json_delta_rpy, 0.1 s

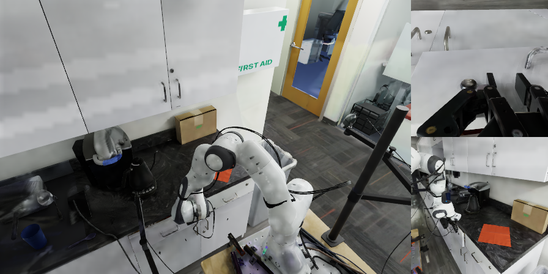R 444 275 120, 21 12 -97, -4 99 12, 31. Camera -352 551 1360, 71 -36 -61, -46 -89 0

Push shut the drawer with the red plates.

{"arm": {"position": {"x": 4.5, "y": 0.3, "z": 0.4}, "rotation": {"roll": 0.1, "pitch": -0.2, "yaw": -0.1}}}
